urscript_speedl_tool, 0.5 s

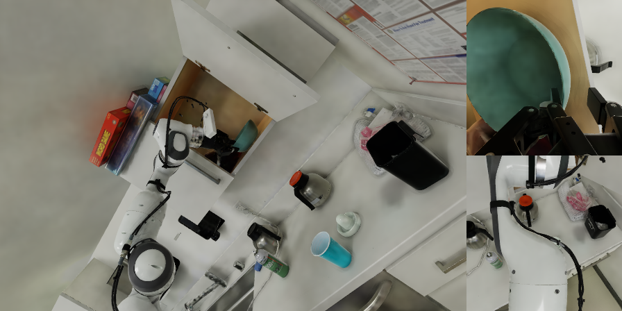R -98 79 990, 28 85 44, -45 52 -73, 36. Camera 632, -14 9 99, 57 82 0

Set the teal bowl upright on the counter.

speedl(in_tool([0.000, 0.001, 0.008, 0.00, 0.00, 0.00]), a=5)
rq_move(151)
